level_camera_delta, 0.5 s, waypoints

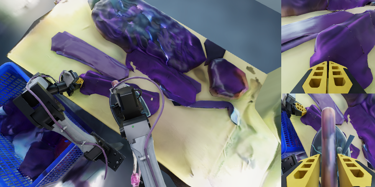R -65 695 154, -26 83 50, 88 -1 47, 30. L -320 870 307, 70 53 48, 56 2 -83, 0. Camera 888, 0 96 26, 100 0 0

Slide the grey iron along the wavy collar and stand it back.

R557486465502504504470 L500483492495502502501
